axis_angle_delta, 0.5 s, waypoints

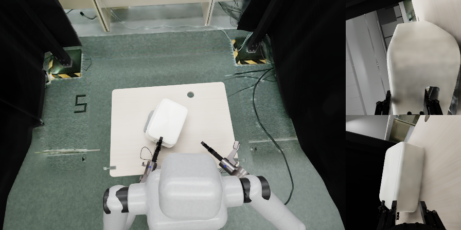R 255 -161 104, 75 64 -19, 1 -29 -96, 42. L 307 97 92, 93 -36 4, 13 22 -97, 54. Camera 22 39 1296, 34 -2 -94, -7 -100 0

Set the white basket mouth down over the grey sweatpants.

right position: 0.0 0.0 0.0; gripper: 4.2
left position: 1.6 3.4 -0.6; rotation: -0.67 0.73 0.10 3.0; gripper: 1.5
